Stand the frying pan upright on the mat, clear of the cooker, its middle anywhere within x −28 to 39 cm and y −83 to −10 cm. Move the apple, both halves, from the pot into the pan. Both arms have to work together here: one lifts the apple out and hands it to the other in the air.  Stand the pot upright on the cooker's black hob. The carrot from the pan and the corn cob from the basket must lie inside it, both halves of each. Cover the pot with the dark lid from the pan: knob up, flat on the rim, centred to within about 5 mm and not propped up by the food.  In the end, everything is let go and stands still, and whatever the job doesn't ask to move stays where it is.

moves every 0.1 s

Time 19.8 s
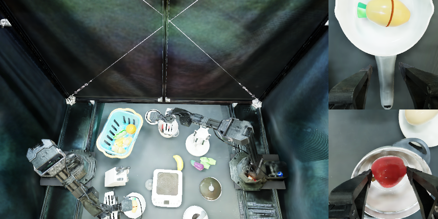C564 R507804366476597503513500599054 L447807258523597505519500402044

R503485500 L500488500500502500500
R506475499 L501481499500504500500
R508459499500501501490 L503472497500512500500
R508445500499502503490 L506466494500518501500
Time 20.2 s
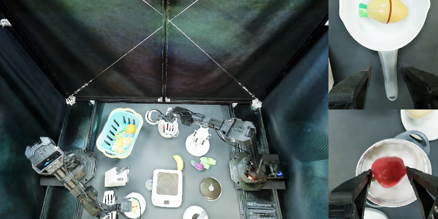C564 R510798363478598501513502599054 L446802259521598506508504400044

R509434495496506505490 L508465495500527503500
R508427493492511508490 L509466496501533504500
R507422484487517511490 L514470497501537504505
R506423476484520513490 L517472497501538504505
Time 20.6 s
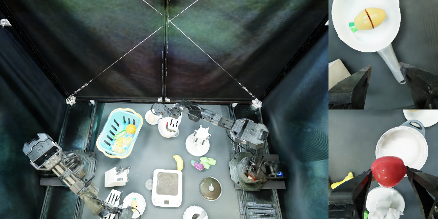C564 R513778357471595492526516595054 L448793259515599502463507407047

R503430461482521515490 L521478497500538504500
R502438451481522515490 L524483498501539504500
R503454439480522514490 L526492499502539505500
R501464432480521514490 L527498500502539505500
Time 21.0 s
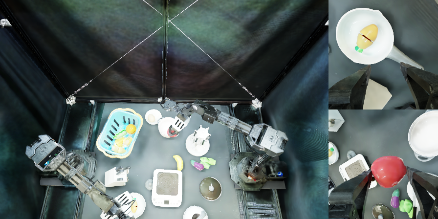C564 R514759340453586481548543577054 L456790259508600499421506439048

R500477425480520514490 L527501499502538505500
R501484423480520514490 L527504499502538505500
R502492425479521514490 L524505499501534504500
R501496424479521514490 L521505498501529504500
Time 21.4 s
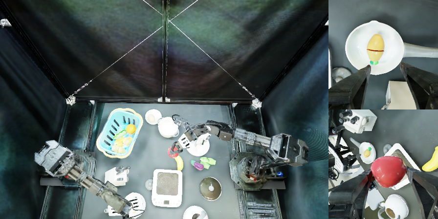C564 R515755313434571475556568548054 L463793260500600502402500482048

R503498425481521513490 L517502498500520502500
R504499426482519512490 L513500497499513501500
R504498434487514510490 L509497496498506500500
R504497442492510507490 L507496497
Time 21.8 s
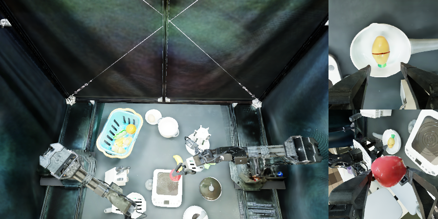C564 R517754287421557477555582515054 L465795260497600503400497498048

R503498460498504505490 L505495496
R501497473503499504490 L505494496
R499498490504499502490 L505494496
R498499498504499501490 L505494496
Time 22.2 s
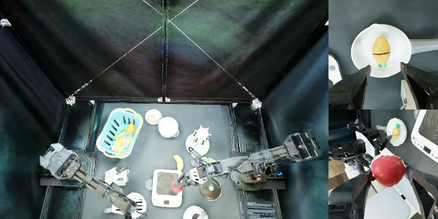C564 R518753278419554478553584511053 L466795260497600503400497498048

R497499501503499501490 L504495497
R498499500 L503496498
R497499500
R498499500 L501498499
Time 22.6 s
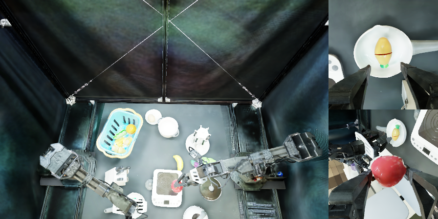C564 R518753278419554479553584513053 L467794259498600502400498498048

R498499500
R498499500
R498499500
hold
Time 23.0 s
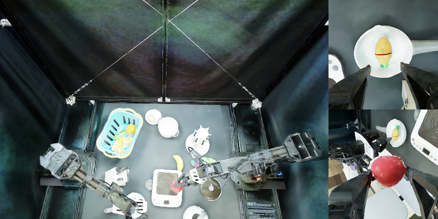C564 R518753278419554479553584514053 L467794259498600502400498498048

hold
hold
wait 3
L500506501
L501512501
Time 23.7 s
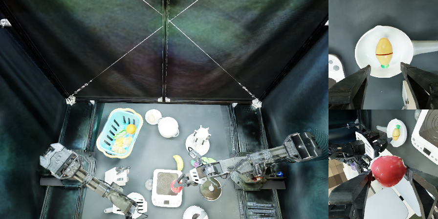C564 R518753278419554479552584514053 L467794259499600501400499498048

L500523502
L497533505501501501500
L496534505
L495531504
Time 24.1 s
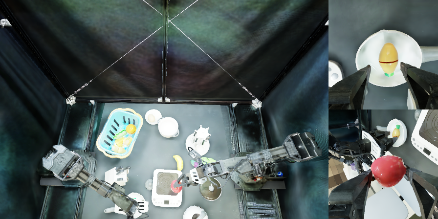C564 R518753278419554479552584514053 L469801259501600500400501498048

L495524503
L494519504
L494514504
L494511504
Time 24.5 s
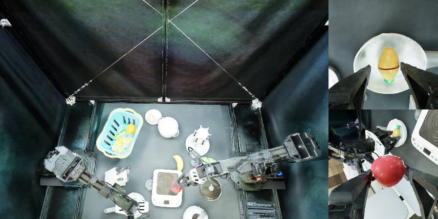C564 R518753278419554479552584514053 L469804259501600500400501498048

L494509503
L494509504
L494509504
L495506503
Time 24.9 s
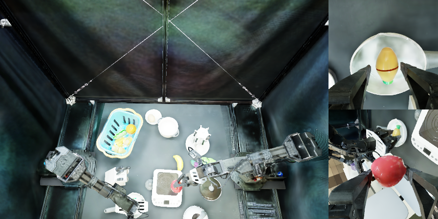C564 R518753278419554479552584514053 L468806260500600501400500499048

L497504501
L498503500
L499501500500500500478
L499500500500500500478
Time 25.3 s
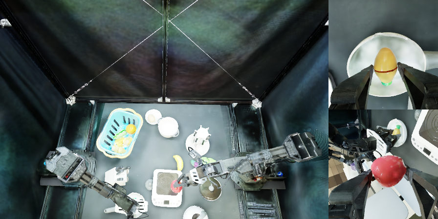C564 R518753278419554479552584514053 L467807260499600501400499499038

L500500499500500500488
L500500499500500500491
L500500500500500500491
L500500500500500500491
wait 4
L500498501
L500495500
L500485499
L501476499
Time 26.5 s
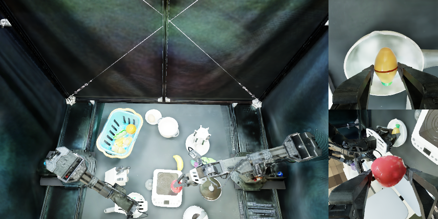C564 R518753278419554479552584514053 L466806261497600503400497499036

L503460499499499498490
L506447499499498497490
L510437507499495495490
L513432515499493494490
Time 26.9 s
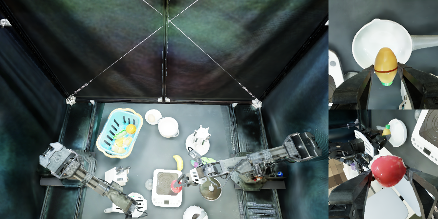C564 R518753278419554479552584514053 L467791262498600504400498496036

L518433530499491493490
L522436541500489492490
L525447552500488492490
L528454558501489492490
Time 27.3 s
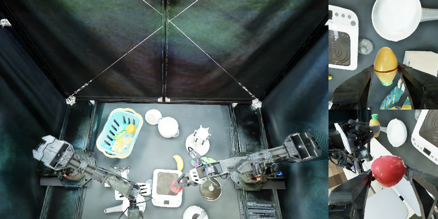C564 R518753278419554479552584514053 L474774277503600505401504484036

L530464564501489492490
L530471567501488492490
L530479568501488492490
L531484569501488492490
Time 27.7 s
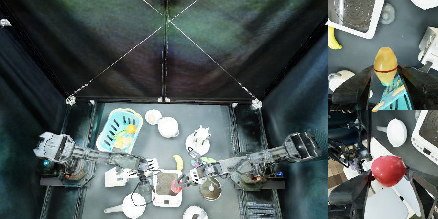C564 R518753278419554479552584514053 L483767301509599508405511470036

L531493569501489492490
L532501570502489493490
L532506569502489493490
L532510568502488493490
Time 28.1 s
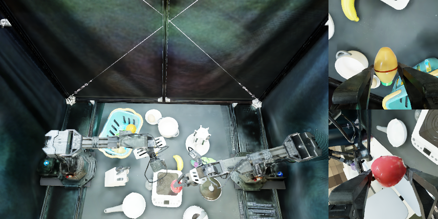C564 R518753278419554479552584514053 L493769325514598511411517458036

L531514568502488493490
L531517567502489493490
L530522565502489493490
L531525564502489492490
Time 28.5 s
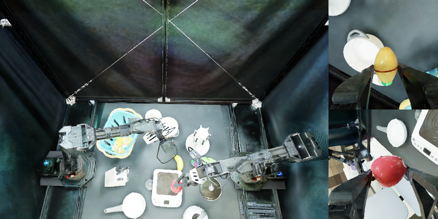C564 R518753278419554479552584514053 L502778348517597515419523446036

L528524556503491493490
L524523549502492494490
L519514533502495495490
L514508523501497496490
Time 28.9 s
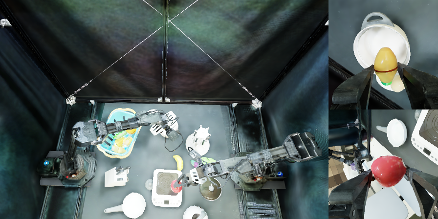C564 R518753278419554479552584514053 L508788363519596518425526440036

L511499511501499496490
L508494505501499497490
L506491502501500497490
L505490502501500497490
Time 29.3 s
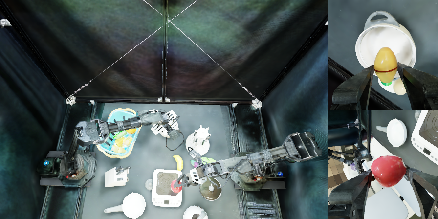C564 R518753278419554479552584514053 L509790364520596519425527440036

L505490502501500497490
L505491502
L505491502
L503494501
L501495501
